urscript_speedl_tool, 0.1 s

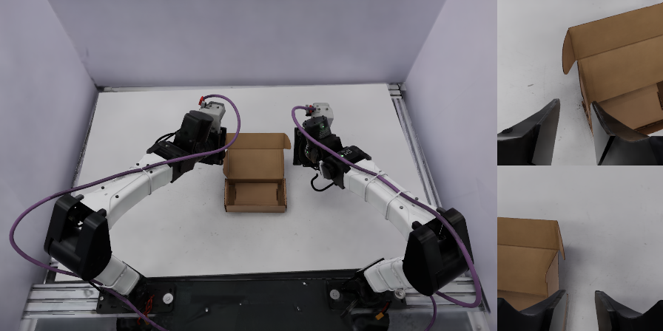R 143 804 530, -13 65 75, 99 11 8, 31. L -102 806 540, 29 66 69, 95 -11 -30, 33. Camera 969, -1 85 52, 100 1 0

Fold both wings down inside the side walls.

speedl(in_tool([0.023, -0.008, 0.011, 0.05, 0.08, 0.01]), a=5) # right
rq_move(164) # right
speedl(in_tool([0.006, -0.007, 0.000, 0.06, 0.05, -0.08]), a=5) # left
rq_move(163) # left
